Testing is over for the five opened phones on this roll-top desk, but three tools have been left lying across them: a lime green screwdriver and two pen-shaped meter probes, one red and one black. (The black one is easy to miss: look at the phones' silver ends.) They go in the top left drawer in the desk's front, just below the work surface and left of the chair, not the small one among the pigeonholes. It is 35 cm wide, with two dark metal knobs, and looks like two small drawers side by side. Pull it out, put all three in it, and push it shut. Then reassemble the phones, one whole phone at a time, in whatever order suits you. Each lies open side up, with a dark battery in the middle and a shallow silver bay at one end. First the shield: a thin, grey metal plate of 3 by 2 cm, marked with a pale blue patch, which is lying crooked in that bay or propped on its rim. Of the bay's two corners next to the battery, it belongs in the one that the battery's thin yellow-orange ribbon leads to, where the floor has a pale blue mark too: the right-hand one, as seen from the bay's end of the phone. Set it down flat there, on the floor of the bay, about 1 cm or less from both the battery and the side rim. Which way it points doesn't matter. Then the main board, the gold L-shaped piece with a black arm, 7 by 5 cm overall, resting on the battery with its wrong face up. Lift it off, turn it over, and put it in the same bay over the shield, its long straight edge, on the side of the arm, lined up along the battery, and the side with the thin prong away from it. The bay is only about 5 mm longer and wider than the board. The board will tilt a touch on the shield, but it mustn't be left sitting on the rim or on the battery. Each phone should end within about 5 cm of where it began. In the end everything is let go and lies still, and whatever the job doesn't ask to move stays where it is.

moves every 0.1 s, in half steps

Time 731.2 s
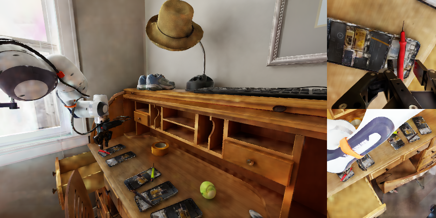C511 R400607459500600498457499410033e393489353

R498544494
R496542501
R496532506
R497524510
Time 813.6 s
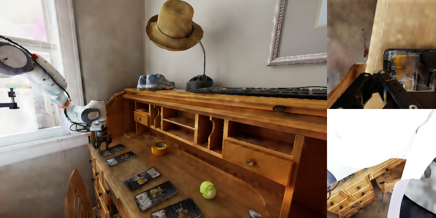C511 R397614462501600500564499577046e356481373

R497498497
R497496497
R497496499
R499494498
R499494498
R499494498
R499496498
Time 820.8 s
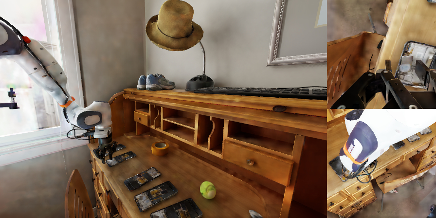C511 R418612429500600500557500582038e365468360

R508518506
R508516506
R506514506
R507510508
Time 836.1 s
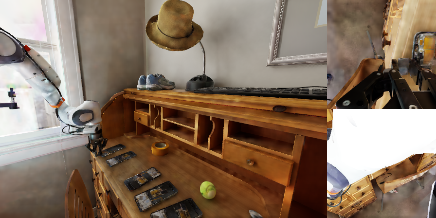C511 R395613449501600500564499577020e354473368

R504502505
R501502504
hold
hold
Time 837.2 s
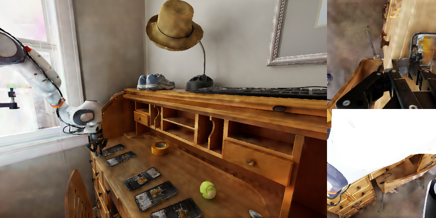C511 R395613450501600500564499577020e354473368

R518460485
R534454475500504500490
R563458457500508500490
R588468442501510502490
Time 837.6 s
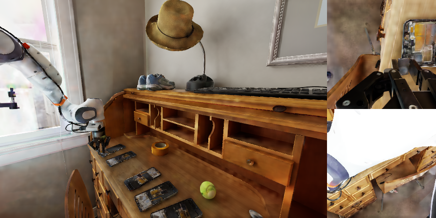C511 R402610448502600500566499575020e356472367

R603478432501512502490
R611486425499514503490
R606488427499514503490
R600490433501512502490
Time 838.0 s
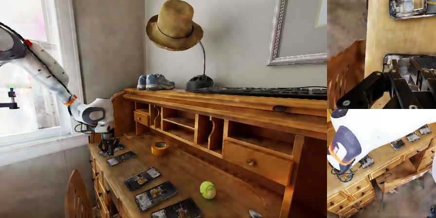C511 R420609438502600499571499570020e362472364

R574500451501510502490
R552508467501508502490
R524516483
R505524496
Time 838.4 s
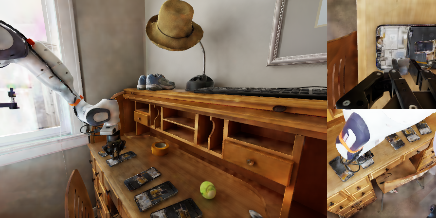C511 R429610432501600499574500567020e366472363

R499524503
R498522505
R498516507
R499510509
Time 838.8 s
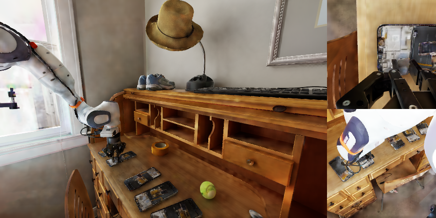C511 R428613432500600498574501567020e366474364

R499506509
R499502509
R498502507
R498502507
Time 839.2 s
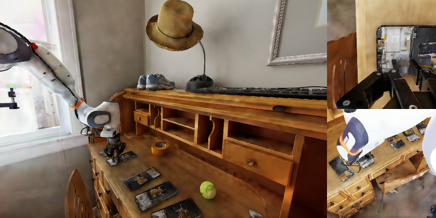C511 R428613432500600498574501567020e367474364

R499502504
hold
hold
hold
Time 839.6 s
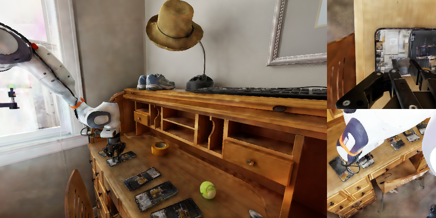C511 R428613433501600499574500567020e367474364

hold
hold
hold
R496498499
R496498499
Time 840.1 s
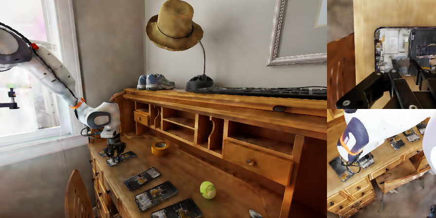C511 R429613433501600499574500567020e367474364

hold
hold
hold
R499496498500500500540
R499496498500500500540
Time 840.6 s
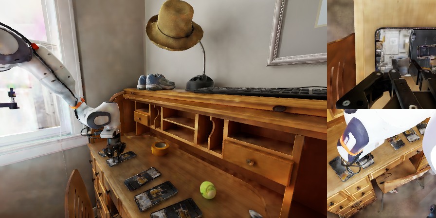C511 R428613433501600499574500567020e367474364

R499490498500500500540
R499484498500500500540
R500472500503498503540
R501460502506498506537
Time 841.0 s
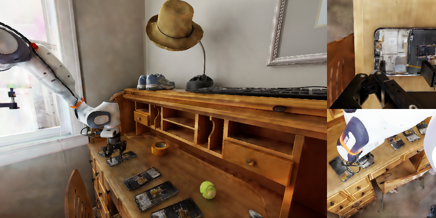C511 R429612434501600500574499567058e368474363

R501456508519496517528
R502456512529496528520
R507462519540494541512
R510466522547492549500
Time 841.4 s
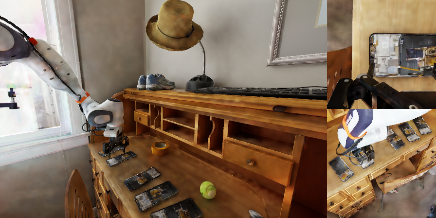C511 R429608437488598515573498568082e374472357

R512474530551490556500
R514480540554490557500
R517492547551490556500
R516506552551490554500
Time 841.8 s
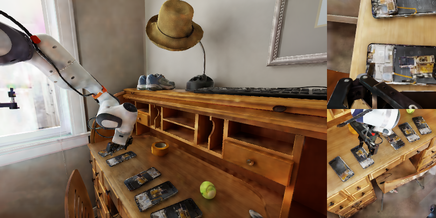C511 R430603439462584538570500571082e387475348

R515518554545490550500
R517522554542492549500
R518526551539494544500
R518526547536494542500
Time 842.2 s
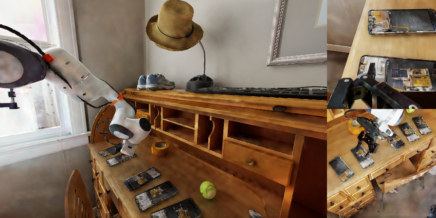C511 R431604444443564551567500574082e399488345

R518532538528496532500
R515540531521498524500
R512538523512498515500
R506532517506498511500
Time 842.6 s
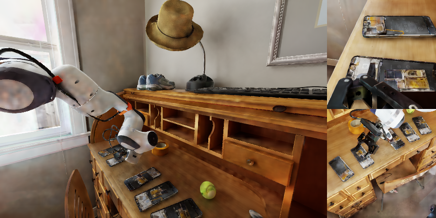C511 R432609447437553557566499575082e405499344

R505520513503498508500
R503512509
R504508505
R503508501
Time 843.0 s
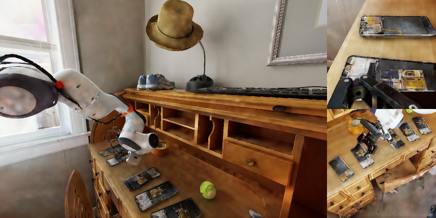C511 R433609448436551557566498575082e405502344

R500510500
R499512498
R501512497
R501508497
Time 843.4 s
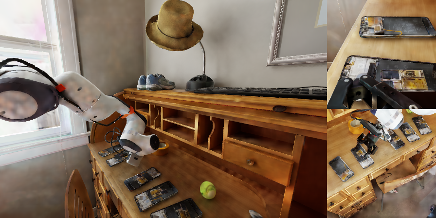C511 R433610448435549557566499575082e406504344

R503504497
hold
hold
hold
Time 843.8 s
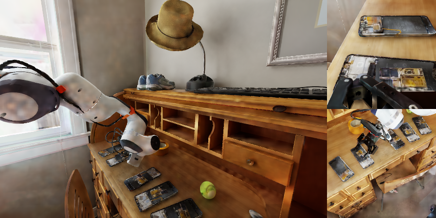C511 R433611448435549557566500575082e406505344

R497500497
R497500497
R497500497
R499498496
R499498496
R499498496
R499502496
R499504496
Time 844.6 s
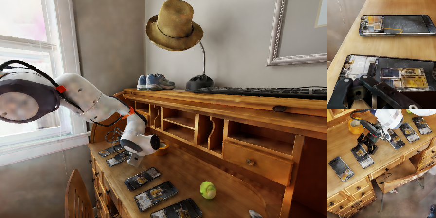C511 R433611448434550557565500576082e406505345

R499510496
R499514496
R497516499
R497518499
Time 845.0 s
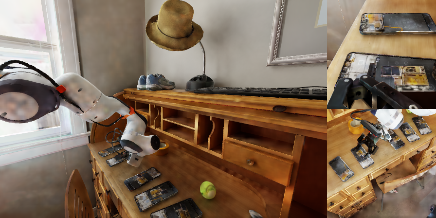C511 R433612448435551556565501576082e406505345

R496518501
R496518501
R497518503
R499516503
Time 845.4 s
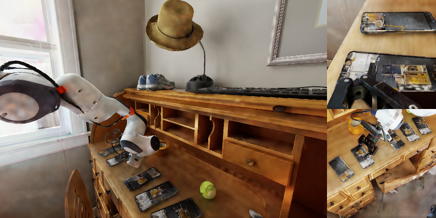C511 R433612447434551556565501576082e406506345

R499514503
R499514504
R499512504
R499512504
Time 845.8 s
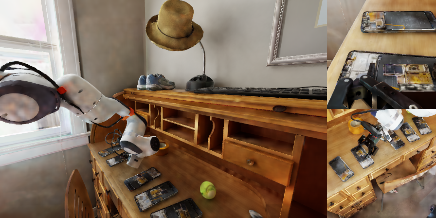C511 R432613447434550556565502576082e406506345

R502508506
R504506505
R504504505
R504502505
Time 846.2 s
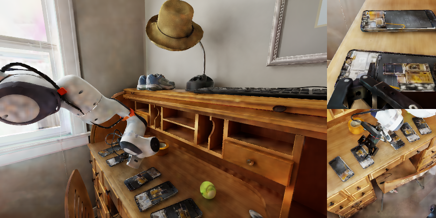C511 R433614447434550556565501576082e406507345

R503502503
R501502504
hold
hold
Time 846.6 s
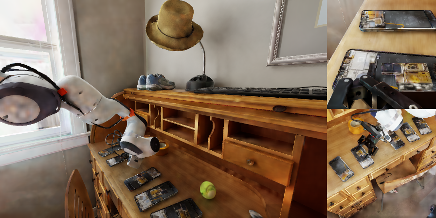C511 R433614448435550556565500576082e406507345

hold
hold
hold
R499498498500502500460
R499496498500502500460
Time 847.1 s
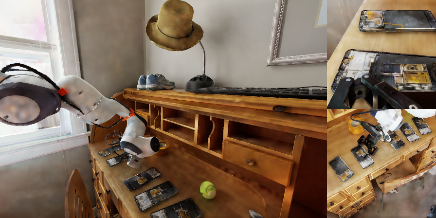C511 R433614448435550557565500576075e406507345

R499496498500502500460
R499500496498500501460
R499500496498500501460
R499500496498500501460
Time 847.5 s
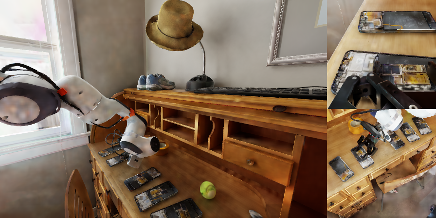C511 R433613448435550557566500576069e406507345

R499496496498500501460
R499490496
R499478496
R499464496497500499490
R501454496490498489490
R501446496479496478490
R499444492465490461490
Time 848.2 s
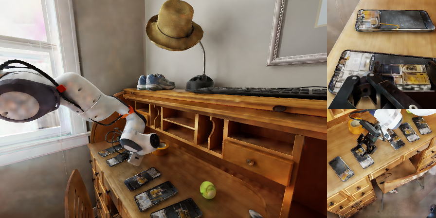C511 R435612449438556555565498576069e404503346

R496446489453486451490
R497448484447484440490
R497450480446486436490
R500452475447488434490
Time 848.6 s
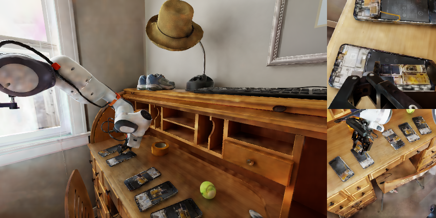C511 R436608451455582535558497581069e394491354

R502454470448488436490
R505458465450488435490
R507460466453490434490
R510468467455490433490
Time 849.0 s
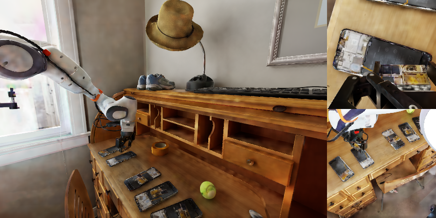C511 R438605450486598510551498586069e379483362

R508474468457490432490
R508480470459490432490
R511484471461490431490
R513486472465490430490
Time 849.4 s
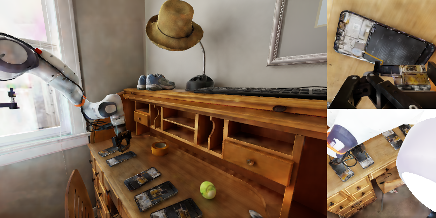C511 R438604449522597490543500590069e364482370

R517488477466490427490
R522494479468490426490
R524496483470490426490
R525502487474492431490
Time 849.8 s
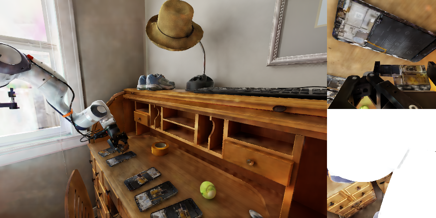C511 R439604447552583479537500593069e350485377

R528504490478492438490
R526512491485496457490
R527516493489500470490
R528514496496502482490
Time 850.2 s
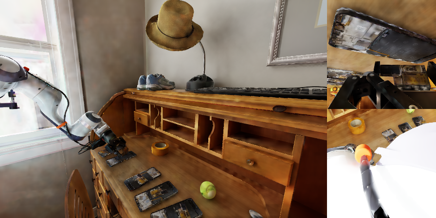C511 R439609446571566475533500595069e338496382

R530508500498504488490
R526502502499504492490
R520498503500504494490
R518494502
